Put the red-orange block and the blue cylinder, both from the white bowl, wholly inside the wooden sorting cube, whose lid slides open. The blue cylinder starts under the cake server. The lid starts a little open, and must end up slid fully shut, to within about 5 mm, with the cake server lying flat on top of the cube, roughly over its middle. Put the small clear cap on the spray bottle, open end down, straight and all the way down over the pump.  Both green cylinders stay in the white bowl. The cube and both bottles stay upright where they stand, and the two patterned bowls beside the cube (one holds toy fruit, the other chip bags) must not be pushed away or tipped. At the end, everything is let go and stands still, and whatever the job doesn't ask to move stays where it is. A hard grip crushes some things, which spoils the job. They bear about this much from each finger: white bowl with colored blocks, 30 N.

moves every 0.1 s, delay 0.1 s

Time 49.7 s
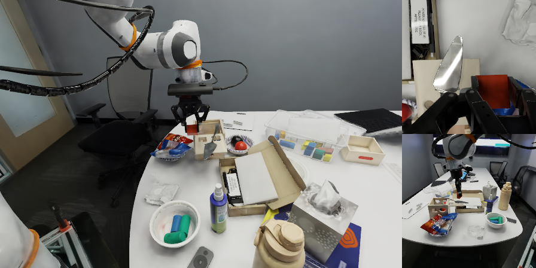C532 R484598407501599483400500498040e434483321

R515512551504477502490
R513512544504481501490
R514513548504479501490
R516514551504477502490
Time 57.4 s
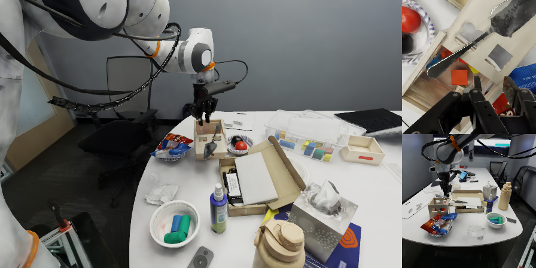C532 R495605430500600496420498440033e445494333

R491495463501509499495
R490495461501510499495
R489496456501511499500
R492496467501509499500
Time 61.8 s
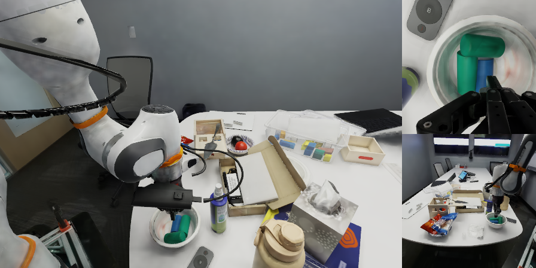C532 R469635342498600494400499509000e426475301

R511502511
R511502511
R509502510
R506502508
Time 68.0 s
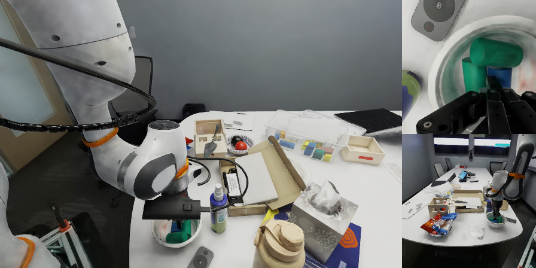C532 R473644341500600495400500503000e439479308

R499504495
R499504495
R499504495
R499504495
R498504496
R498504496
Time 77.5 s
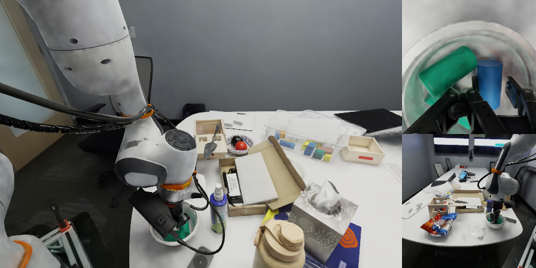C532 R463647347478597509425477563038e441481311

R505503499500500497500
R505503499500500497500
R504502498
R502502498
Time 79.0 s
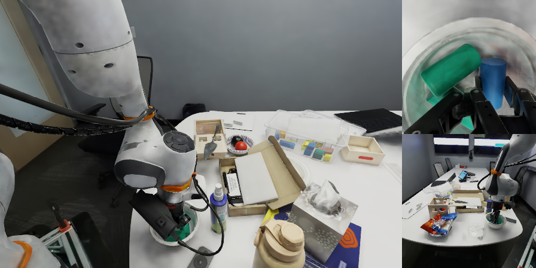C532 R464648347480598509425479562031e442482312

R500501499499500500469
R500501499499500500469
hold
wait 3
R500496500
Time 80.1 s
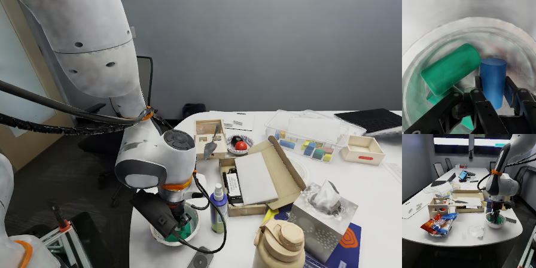C532 R465648346481598508425480563031e441481312

R498464502
R497453504501495501490
R497445505501491501490
R496445506501485501490
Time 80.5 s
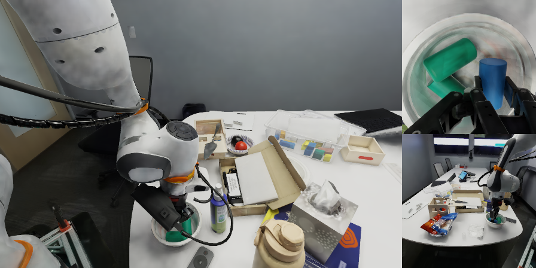C532 R466641347480598507423480561031e435478308

R495448507501481500490
R495454507501479500490
R495459507501479501490
R496470505501484501490
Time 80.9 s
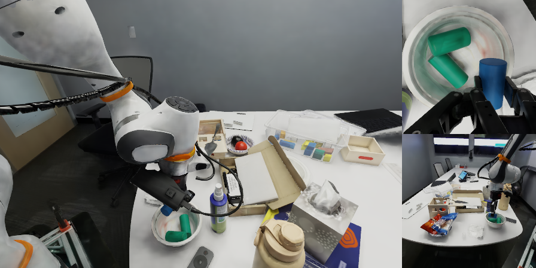C532 R466629350480598504414480546031e423474300

R497479503501490502490
R496487501500494502490
R496491500500496502490
R496491501500497502490
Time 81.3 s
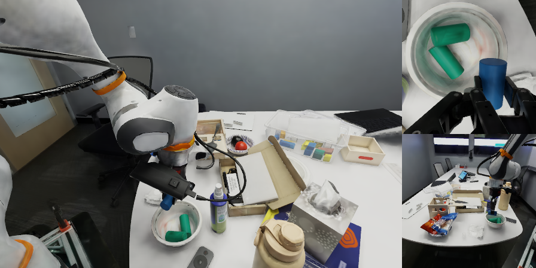C532 R466625351480598502410481539031e419473298

R496491501501497502490
R498492501
R499493501
R499496501
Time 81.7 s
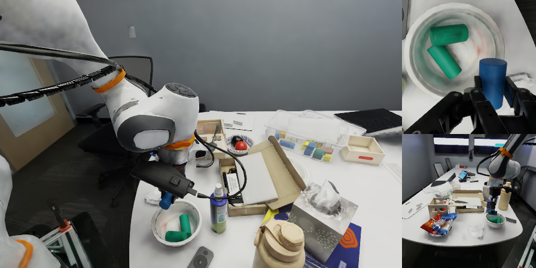C532 R466623351479598502409480536031e418473297

R499498501
hold
hold
R499502500
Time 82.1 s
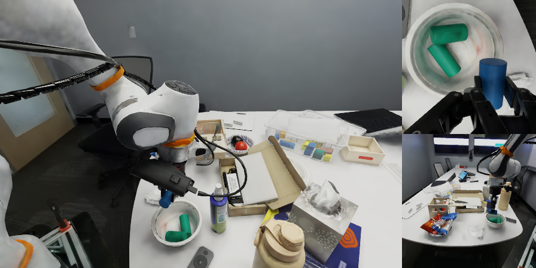C532 R466622351479598502409479535031e417473296

R499502500
R499502500
R499502500
R499502500
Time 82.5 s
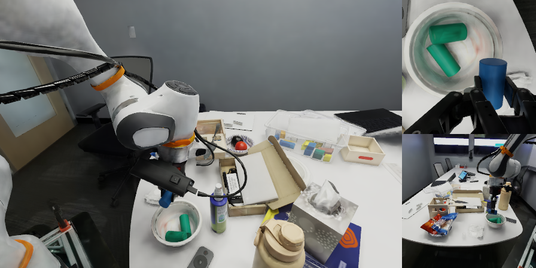C532 R466622351479598503409479536031e417473296

R499502499
R499502499
hold
hold
hold
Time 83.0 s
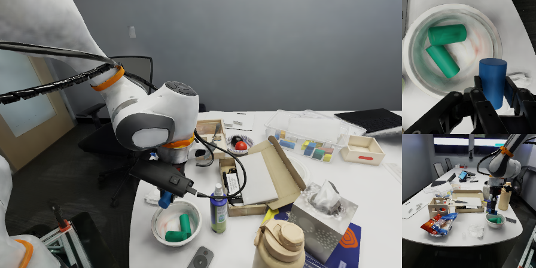C532 R465622351478598503409479536031e417473296

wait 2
R502486504500497499490
R503472508501493498490
R508457523501486497490
R513445536502480495490
R516450543502479494490
R516461544501480495490
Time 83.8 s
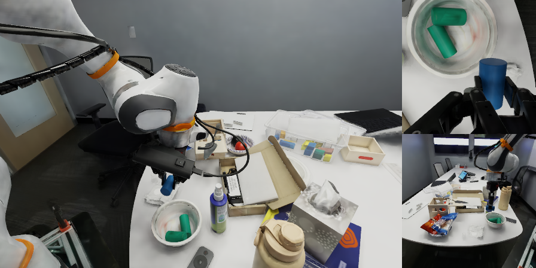C532 R467613358480598503405480523031e413473294

R515473542500482496490
R512484530499487497490
R513491532499487498490
R515494536499486498490
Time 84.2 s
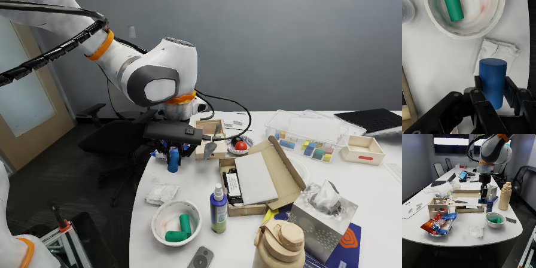C532 R471604370485599504401485506031e413473295

R517493542499485498490
R514495535499488499490
R514496537499488499490
R516498539499487499490
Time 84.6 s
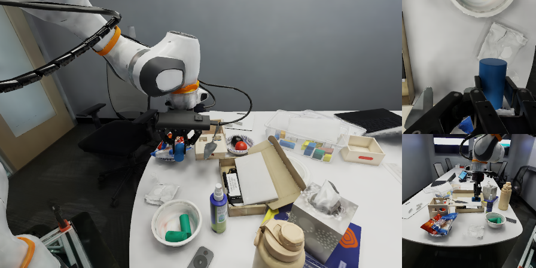C532 R474602381487599504401487494031e419474300

R517497544500486498490
R515498536499489499490
R515499538500489499490
R516500540500488499490
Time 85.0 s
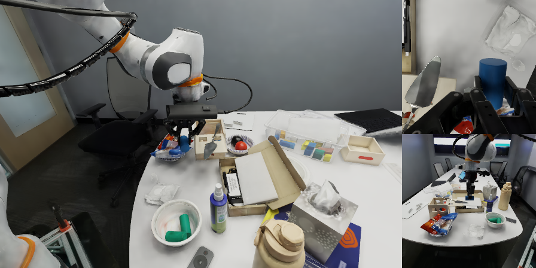C532 R477601392488599505402489482031e425476305

R518499545500486498490
R515500537499489499490
R516500539500489499490
R517501541500488499490
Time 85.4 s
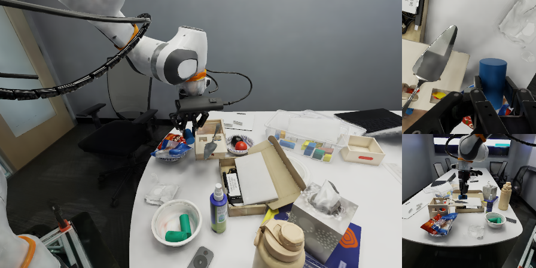C532 R481601403489599506405491471031e432478311

R519500546500487498490
R516500538500489499490
R516501540500489499490
R517501541500488499490
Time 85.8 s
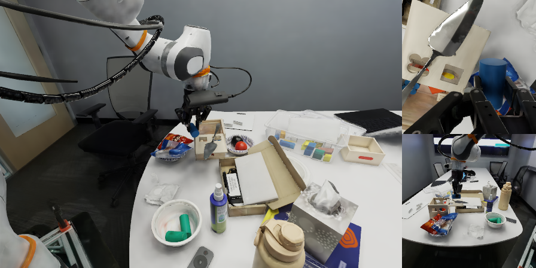C532 R484601415490599507408493460031e438482317

R519500546501487498490
R516500538500490499490
R517501539500489499490
R518501542501488499490
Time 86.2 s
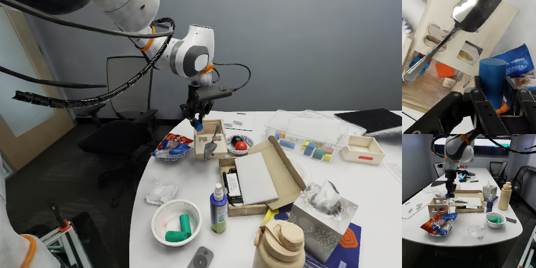C532 R488602426490599508413496450031e443487324

R520501547501487499490
R518501539501490499490
R519504540501490499490
R520505542501488499490
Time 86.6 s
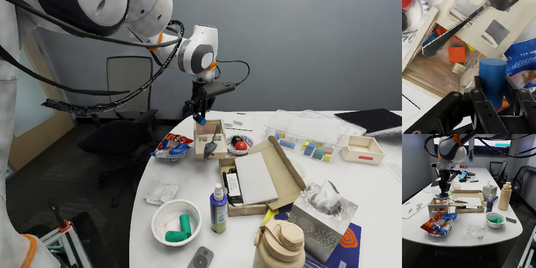C532 R491602437490599510420498440031e448494330

R521505547501487499490
R518504539501490499490
R515518527500493500490
R512532515500496500490
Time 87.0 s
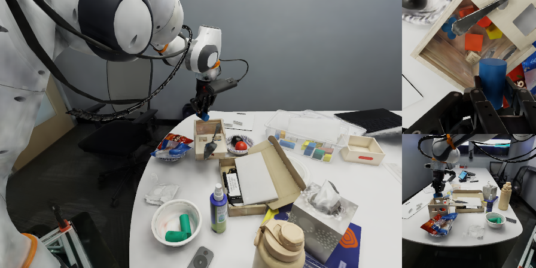C532 R494604448489599511427499432031e453502337

R511530507499497499490
R510533505
R511533506
R511534506
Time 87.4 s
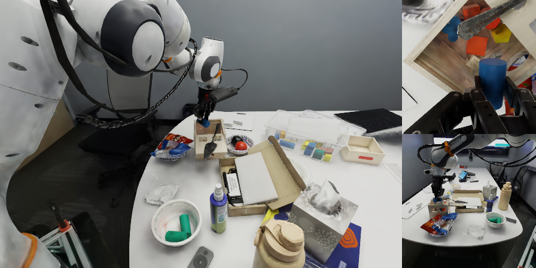C532 R494614449487599509429497429031e456508340

R510536506501500497490
R511533506501500497490
R511529505501500497490
R511525505501500497490
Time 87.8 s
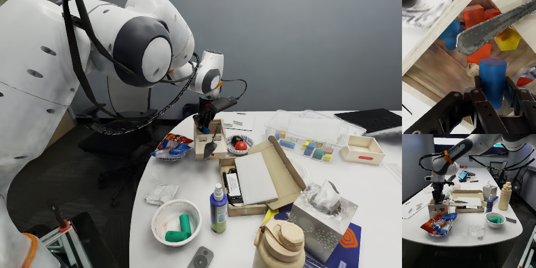C532 R494624449486599509429497429031e458513342

R512522505501500497490
R512515506501500497490
R512513505501500497490
R511513505501500496490
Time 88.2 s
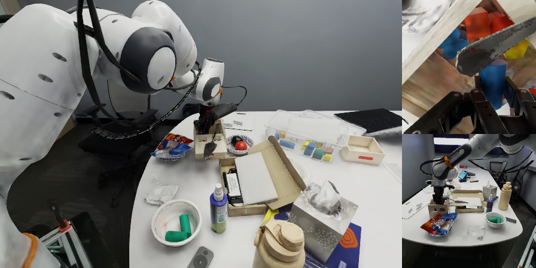C532 R494630449486599509429496429031e459516344

R511512504501500496490
R511509504501500497490
R510509504501501497490
R511509503501501497490
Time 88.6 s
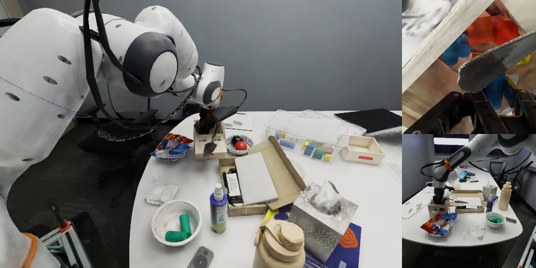C532 R495634449486599509430497429031e459517344

R511510503501500497490
R511510503501500497490
R511507503501500497490
R510504504501500497490
